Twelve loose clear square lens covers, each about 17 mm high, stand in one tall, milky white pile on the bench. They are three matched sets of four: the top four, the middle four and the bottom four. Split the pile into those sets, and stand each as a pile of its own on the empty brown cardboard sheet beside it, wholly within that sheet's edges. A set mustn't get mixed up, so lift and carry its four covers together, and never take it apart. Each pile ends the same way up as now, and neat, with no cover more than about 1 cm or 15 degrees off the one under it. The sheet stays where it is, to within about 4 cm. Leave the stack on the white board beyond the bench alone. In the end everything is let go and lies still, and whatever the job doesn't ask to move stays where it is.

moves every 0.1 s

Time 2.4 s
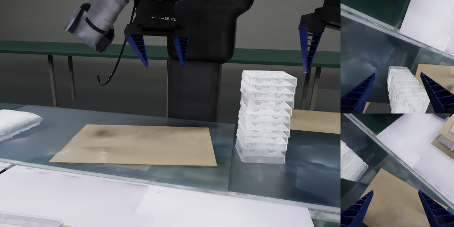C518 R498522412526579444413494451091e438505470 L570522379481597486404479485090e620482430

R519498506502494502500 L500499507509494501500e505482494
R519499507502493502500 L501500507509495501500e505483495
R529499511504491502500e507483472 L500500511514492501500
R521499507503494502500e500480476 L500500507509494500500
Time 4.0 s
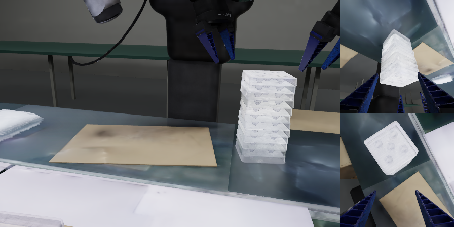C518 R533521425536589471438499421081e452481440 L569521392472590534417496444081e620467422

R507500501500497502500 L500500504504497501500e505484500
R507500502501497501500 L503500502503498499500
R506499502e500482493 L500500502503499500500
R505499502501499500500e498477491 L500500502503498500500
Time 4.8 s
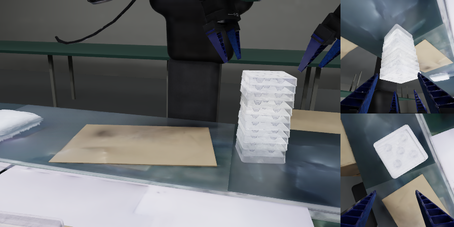C518 R538521427536590475442500418081e454470436 L570521394471587539420500440081e621460421

hold
hold
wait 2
R502505499 L498505502
R504510498 L497510503
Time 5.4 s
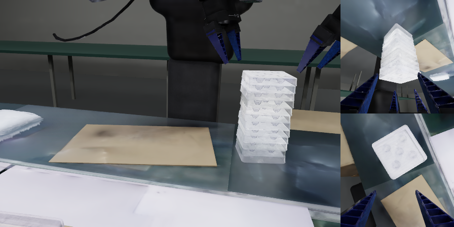C518 R538522426536590474442499418081e454469435 L569522394470587540420500440081e621461421

R507522497501500500495 L495522506499500500495
R509531495501500500495 L493531508499500500495e502504503
R506523498 L495523508e501500501
R506523498 L496522507
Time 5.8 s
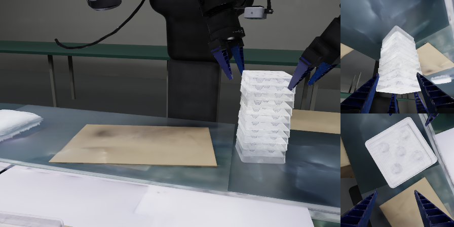C518 R541532424536590474442499418077e456474437 L567532397470587539420500440076e621463422

R510528495e507509502 L493527507
R505521498e504504501 L496520508
R504513496501501501494 L496512506500501500494
R507512493501500500494 L494512506499501500494
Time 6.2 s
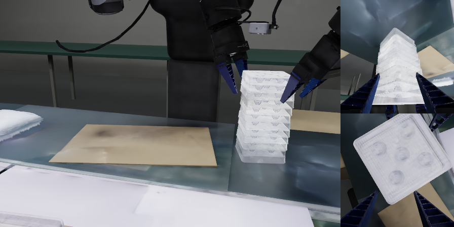C518 R544540422536590475442500418073e458476437 L564540400470587539420499440073e621466423

R506510494500500500491 L494511508500501500490
R503507496500501500493 L496507505500500499492
R502503499500500500488 L498503502500500499488
R501501500500500500488 L500501501500500500488
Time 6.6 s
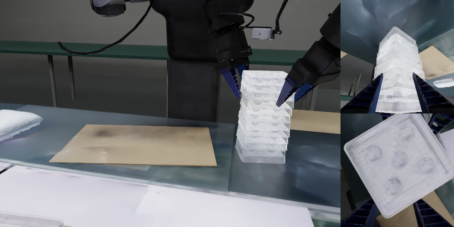C518 R545542421535590475442500419062e459477437 L563542401471587539419500441061e621467423

R501500501500500500488 L501501500500500500488
R501500501500500500488 L501501500500500500488
R500501500500500500488 L500500499500500500488
R500501500500500500488 L500500500500500500488
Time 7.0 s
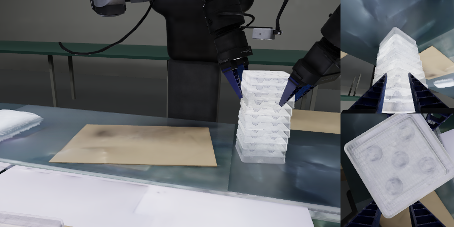C518 R546542421535590475442500419045e459477437 L563542401471587539419500441044e621467423

R500500500500500500488 L500500501500500500488
R500500500500500500488 L499500501500500500488
R501499499500500499489 L498500501500500501489
R501499498500500499490 L498500501500500501490
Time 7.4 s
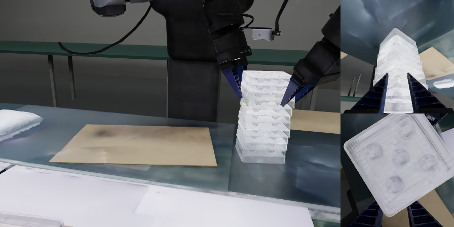C518 R545543421535590475442500419040e459478437 L563542401471588539420500440040e621467423

R501499498500500500491 L498500502501500500494
R502499498499500500504 L498500502501500500494
R502499498 L498500502500501501494
R502499498 L498500502500501501504
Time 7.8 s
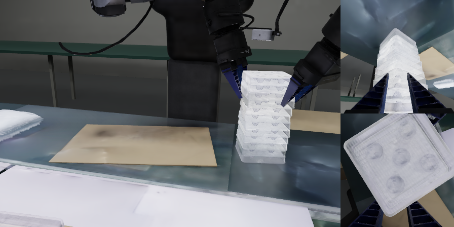C518 R545543422535591475442500418039e459478437 L563542401471588538420500441039e621467423

R502497497 L498498502
R502495497 L498497502
R502491497 L498493502
R502487497e499488495 L498489502
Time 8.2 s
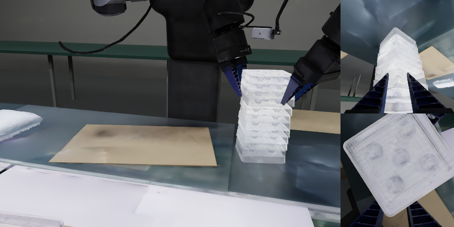C518 R545541422534591476442500418038e459476437 L563541401471588538420500441038e621466423

R503483497e499485494 L498484501
R503481497 L498482501
R503482497 L498484501
R503485496499500498504 L498487501
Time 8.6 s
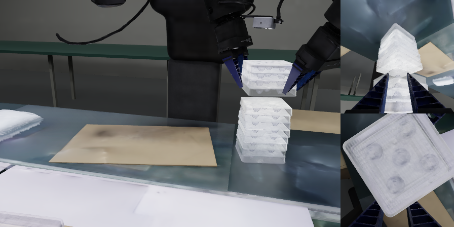C518 R545536422534591476442500418038e460472435 L564535401471588539420500441038e622464423

R503490497 L498492502
R502494497 L498496502
R502496497 L498498502
R503496497 L498499502
R503496497 L498499502
R503496497 L498499502
R503497497 L498499502
R503497497 L498499502
R503497497 L498499502
R503497497 L498499502
R503497497 L498499502
R503497497 L498499502
R503497497 L498499502
R498497498 L493499503
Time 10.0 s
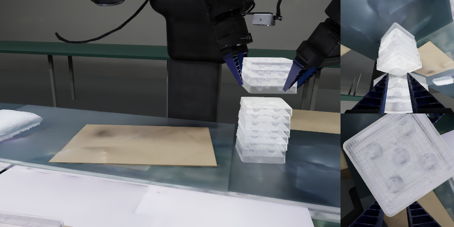C518 R545534422535590476442500418037e458472435 L563534401471588538420500440038e622463423

R494497499 L489499504501499500500
R482497502499499499500 L477499508
R472497505499498499500 L467499511500499501500
R483497503 L478499508
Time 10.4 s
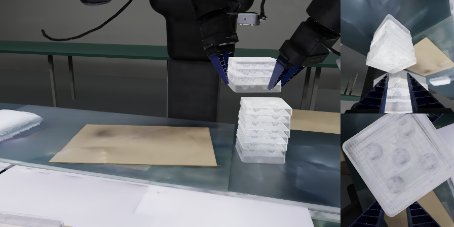C518 R536534423535591476443500418036e451471437 L556533403471588538422500438038e621464422

R484497504 L478500508
R474497505500498499500 L469500510501499501500
R468497506 L464499512
R484497503 L478499507
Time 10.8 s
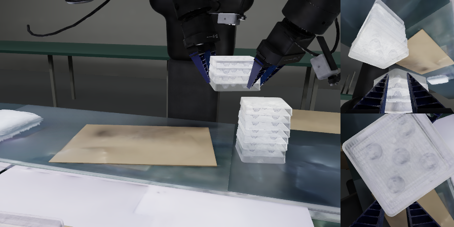C518 R525534426535591477445500417036e438470442 L544533406469587538422500437037e616467419

R484499503499498498500e479505513 L478501508500500501500
R475499504499498498500e469504520 L470502510
R469500506499499499500 L464502511500499501500
R484499503 L478500508
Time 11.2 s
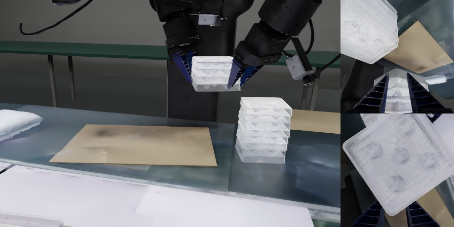C518 R514535429535591478447500415035e427471449 L534534409469588537424500435037e611470416

R485503503499499498500 L479504508
R476506504499498498500 L470508509500499501500
R470509506 L464510511
R472512506500498499500 L466512511500499501500
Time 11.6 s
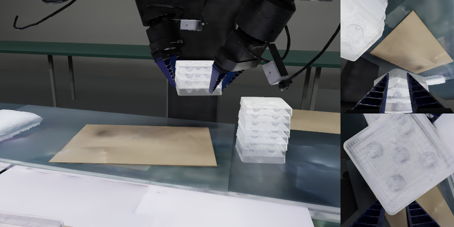C518 R504538431536591478449500414035e418469457 L525538412468588536425500434037e606473414

R473514506 L467514511
R474515506499499499500e478500533 L467515511501499501500
R485509503e487502522 L479509507e485514500
R485508503500499498500 L479509507500499501500e485514501
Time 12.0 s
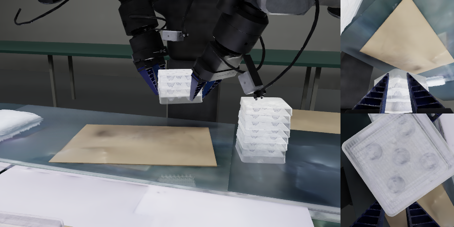C518 R492545434537591479451500413035e409468470 L513544416468588535426500433037e597479413

R478511503499498498500 L472514507
R473516506500499499500 L466516510501498502500
R485510503 L478509507
R486509503 L478509507
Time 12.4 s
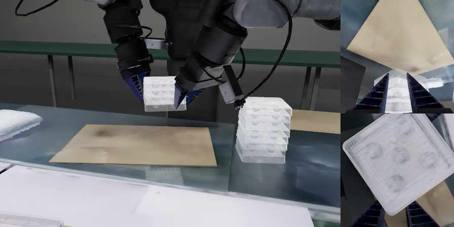C518 R482550436537591480452500412035e404465479 L504550418467588535428500431037e590484413

R479513504499498499500 L472514508500499501500
R473516507 L467516511
R485509504 L478508507
R485509503500499498500 L478509506500498501500
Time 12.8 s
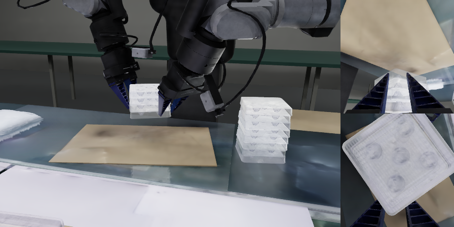C518 R472556439538591481454500411034e402461487 L494556421466588534429500430036e581487414

R479513504499498498500 L471514507
R474517507500499499500e496495518 L466515510500498501500
R486509504 L478508506
R486509502 L478508505e481510507
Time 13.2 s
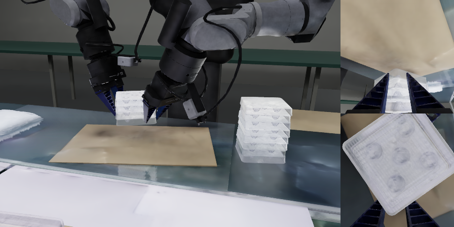C518 R463561441538591482456500410034e400459492 L486561424466588534430501428036e574490415

R479512503499499498500 L471514506500498501500e474511510
R475516507500499499500 L467515510
R487509502 L479508505
R491508501 L483507504
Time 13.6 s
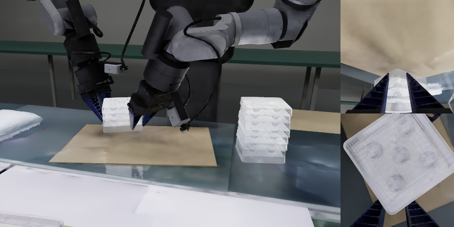C518 R453567443538591482458500409034e400457495 L476567426465588533432501427036e564494419

R491510501499499498500 L482510504500499501500
R490511503 L482510505
R494508501 L485507503
R498505500 L489504502
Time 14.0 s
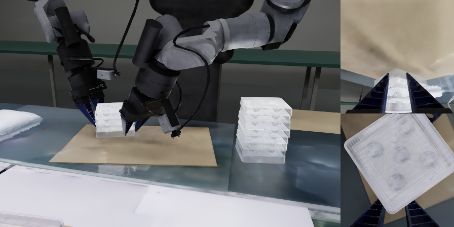C518 R448571445539591482459500409034e400458496 L471571428465588533432501427036e558495421

R500505499 L491504502500499501500
R501505499 L492505502
R502505500 L493505502
R503504499500499499500 L494504501e497496498
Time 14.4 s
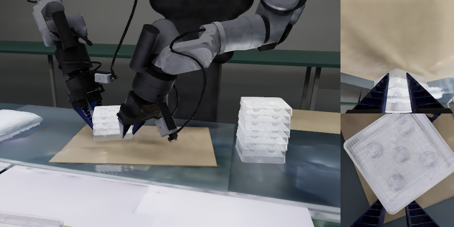C518 R446574445538591483459500409034e400459496 L469573429465588533433501426036e556495422

R503504499 L494504501e497496497
R505502498 L495502500
R505502499 L496502501
R505503499 L496503501
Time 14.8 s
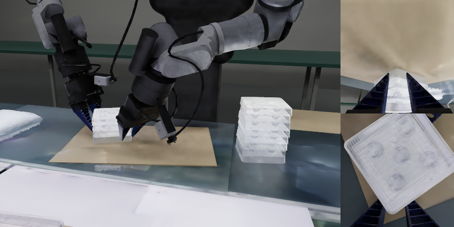C518 R446575445538591483460500409034e400460495 L469575428465588533433501426036e555494422

R506502499 L496501501
R506500499 L496499501
R506499499 L496499501
R506499499 L496499501
R506499499 L496498501
R506499499 L496498501
R505499499 L496498501
R505499499 L496498501
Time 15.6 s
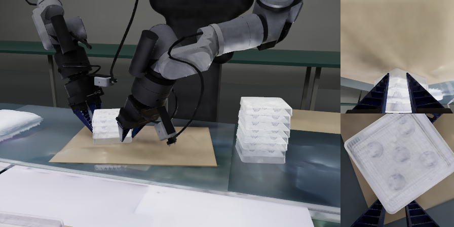C518 R446576445538591483460500409034e400460495 L469576428465588533433501426036e555494422

R506499499 L496498501
R506499499 L496498501
R505499499 L496498501
R505499499 L496498501
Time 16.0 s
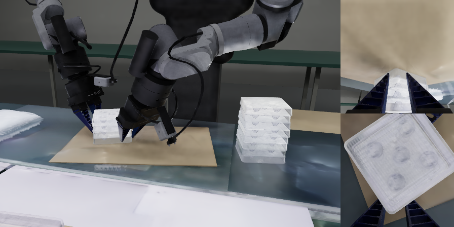C518 R446576445538591483460500409034e400460495 L469576428465588533433501426036e555494422

R505499499 L496498501
R505499499500500498514 L497498500
R504499500 L498498500
R501498501499500499496 L499497498500499502514
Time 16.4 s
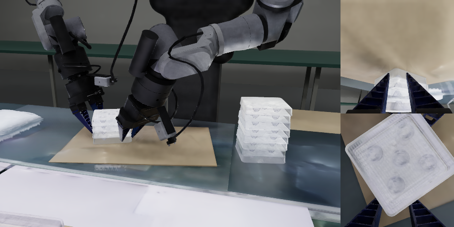C518 R447575445540590482460500409044e400460495 L469575429464587533433501426038e555494422

R498498503500500500491 L501497497
R497497504 L503496495
R496495504 L505496495499500499492
R493489504500500500515 L507491493499500499504e507491490
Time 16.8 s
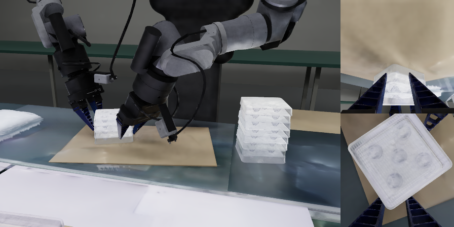C518 R446574445540590482459500409038e400459496 L469573428463587533433500426045e557494421

R490484505500500500515 L509485491499500499507e510488488
R489474505501501501520 L510476488498500499517
R491467505501500501513 L508468492499500500512
R500463501500500500511 L511462491499501500511
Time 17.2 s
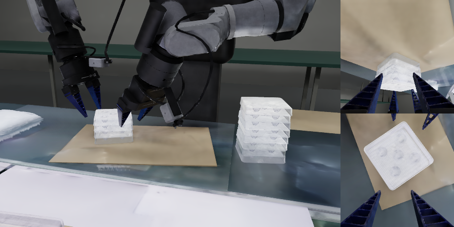C518 R444561447540590482459500409064e399448500 L472561426464587533433500426063e563488415

R508462500501501500506 L517461491499501500506
R523467497501501500506 L528467487499501500506
R534473494 L537474485499503500500
R536480494500500500500 L538483485499502499505
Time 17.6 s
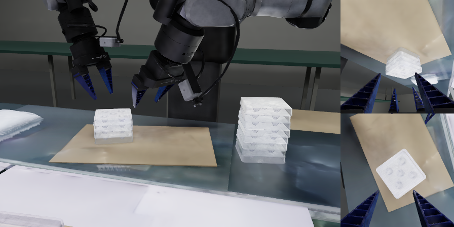C518 R454549444540590481456501410071e400443500 L484548421464587534431500428070e574482410

R532485495 L534487487499501499500
R531488496500500500500 L533489488499502499500
R530488495500501500505 L533489487e526498502
R530487495500501500505 L533489487499501500500e526498504
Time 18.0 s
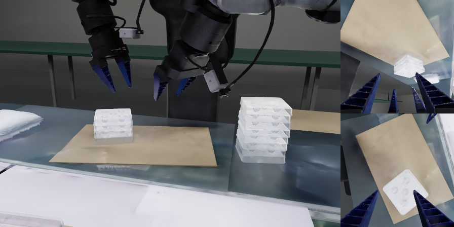C518 R468543442540590480454501411074e400448494 L498543417466587535429500430072e585479410

R529487494 L533489487499502500500
R530488494500500500500 L534489487499502499505
R530489494500501500500e506525477 L534490487499501499505
R529490495e508526475 L534491487500501499500
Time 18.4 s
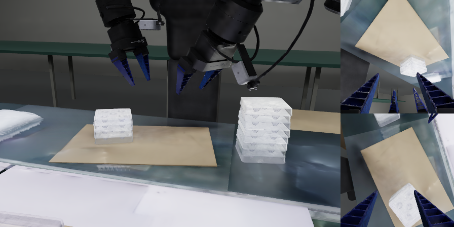C518 R480538439540589479453501412075e401455485 L509538413467587535427499432076e595476411

R530493495500501500500 L534494487500501499500
R531496493 L535497486499501499500
R530497494500501501500 L535498487
R529499494 L535499487499501499500
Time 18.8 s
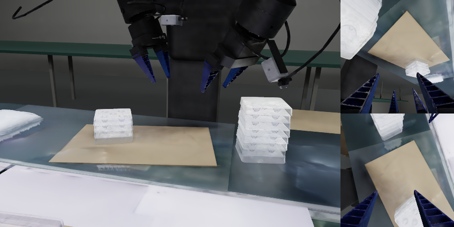C518 R495536436540589478451500413075e409466470 L525535408468587536424499435076e604473413

R530501494500501501500 L536501487499502499500e517499509
R529502494 L537502487e516499509
R529503494501501501500 L537502486500501499500
R529503493500502501500e532521475 L537501486
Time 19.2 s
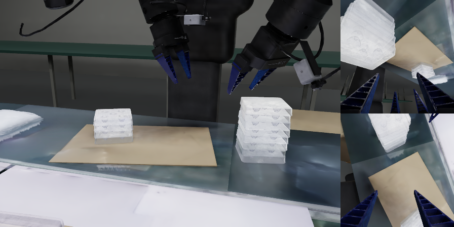C518 R509535432540589477449500414075e421474457 L539535404469588537422499438076e611471417

R529503494e533520478 L536501487500500499500
R530502494501502501500 L537501487500501499500
R529502493 L537501487500501498500
R527503493500501501500 L535501487499500498500
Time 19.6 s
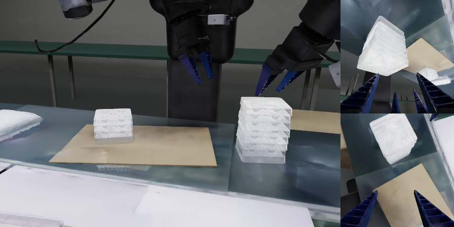C518 R523535430540588476447500415075e434479448 L553536399471588538420499440076e616468419

R514503496 L522501492
R511503497 L519501493500500499500
R514503496501502502500 L521501493
R513503496 L522501492
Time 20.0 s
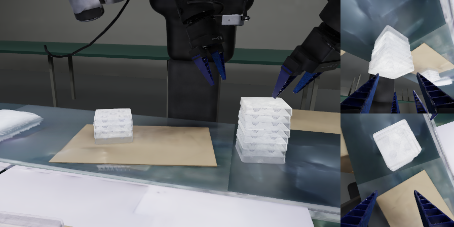C518 R531535428539589475446501416075e443481444 L560536396471588538419499441076e617467420

R509503496 L518500494500500499500e504490500
R506503497e510506499 L514500495e503489499
R504503498e508506500 L512501494
R503503498 L511501496
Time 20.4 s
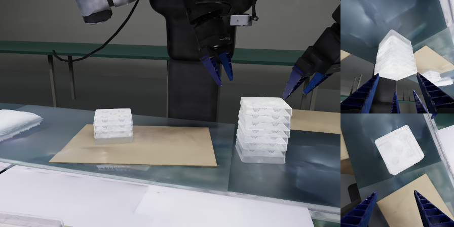C518 R535535427539589475446501416075e447482443 L564536395471588538419499442076e618464420

R502503498 L510500497
R502502498 L509500497
R501502498500501501500 L509501497500500499500
R501503498 L509501497
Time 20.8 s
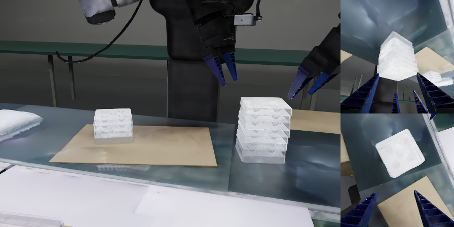C518 R537535426539588475445501417075e449482442 L567536394472588539419499442076e619464420

R500503499 L508500497e501492499
R498503500 L507500498e501492499
R496503500 L506501497
R496503500 L503501498
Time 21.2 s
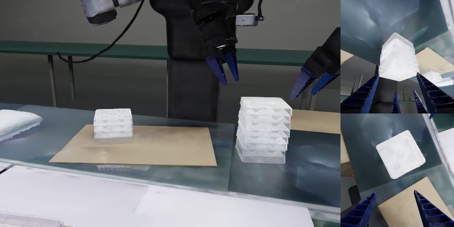C518 R538535426539588475445501417075e450482442 L568536394472588539419499442076e619462420

R496503500 L503500498
R496503500 L503500498
R497502500 L503500498
R498501500 L503500499
L502500499
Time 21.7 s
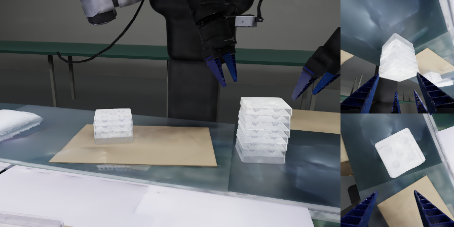C518 R537536426538589475445500417075e450482442 L568536394472588538419500442076e619462420

hold
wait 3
R502506499 L499506502
R504512498 L498512503
R507523498 L497524507
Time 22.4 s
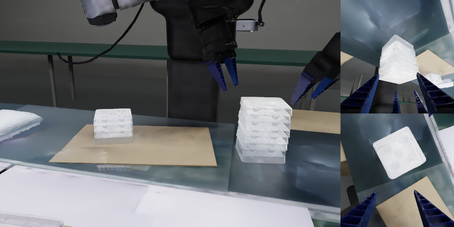C518 R538540425538589475445500417075e451484442 L568539394472588538419500441076e619464420

R509532496 L496532510
R507526498 L497525510500499500500
R507525498500499500500 L496524508500499500496
R510530495 L495530509
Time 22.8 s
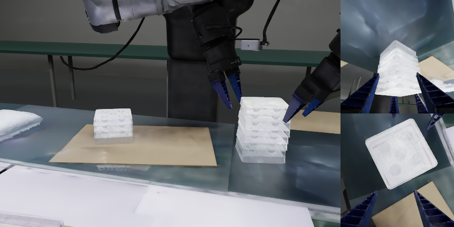C518 R541549424539589474446499416075e453488444 L567549397472589537419499441076e619468421

R506523498 L496523509
R505515497500500500494 L497515507500499499493
R509515494500500500494 L494515506500499500494
R507513495500500500492 L493512509501500500493
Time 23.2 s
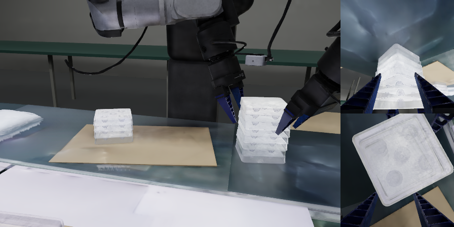C518 R544558421538589475446499416069e456491445 L564558401472588538420500440067e618472422

R505507496500500500494 L496507505
R502503498500500500488 L498503502499500500488
R502501500500500499488 L499501502500500501488
R501500500500500499488 L500500501500500500488
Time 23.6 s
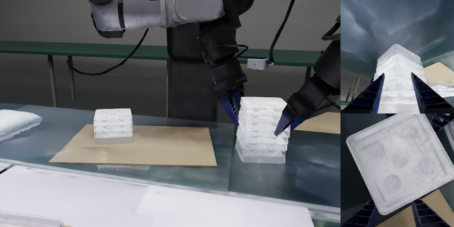C518 R545560420538589474446499416054e457491446 L564559402472589537420500440053e618473422

R501500501500500500488 L500500500500500500488
R501500501500500500488 L500500500500500500488
R501500500500500500488 L500500500500500500488
R500500499500500500488 L500500500500500500488
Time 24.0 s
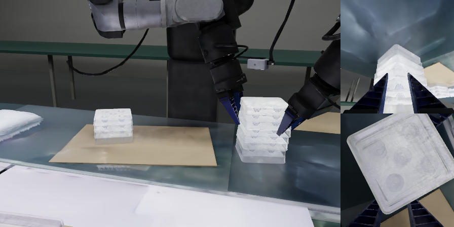C518 R545560421538589475446499416041e457491446 L564559401473589537420500440040e618473422

R500499499500500500489 L499500501500500501490
R501499499500500499491 L498500501500500501491
R501499498500500499492 L498500502501500500492
R501499498500500500494 L498499502501501500494
